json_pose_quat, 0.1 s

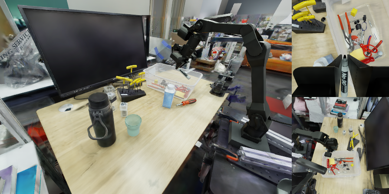R 442 -132 224, 35 -2 -94, -32 -94 -10, 8. Camera 231 575 463, 43 -71 -55, -84 -55 5
{"arm": {"position": [0.442, -0.132, 0.224], "rotation": [0.020, -0.969, 0.171, -0.178], "gripper": 0.008}}

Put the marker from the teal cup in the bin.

{"arm": {"position": [0.441, -0.193, 0.192], "rotation": [0.032, -0.954, 0.266, -0.134], "gripper": 0.000}}
